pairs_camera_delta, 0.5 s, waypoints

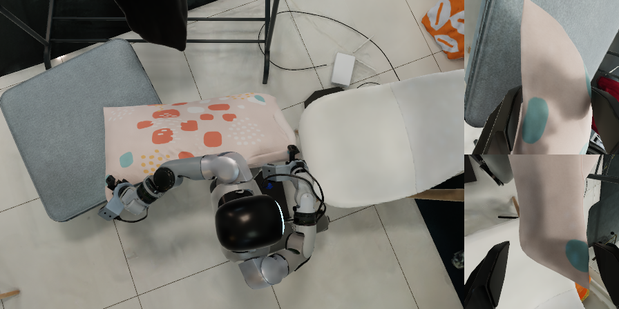R 193 12 1264, -7 -39 92, -6 -92 -39, 77. L -389 97 1293, -52 -23 82, -63 -56 -55, 61. Camera 1878, 0 -16 -99

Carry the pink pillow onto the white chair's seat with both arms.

R: position x=-2 y=-9 z=+28 rotation rx=-0.2 ry=+0.6 rz=-0.4 grip=+1 | L: position x=+0 y=+0 z=+0 grip=-10
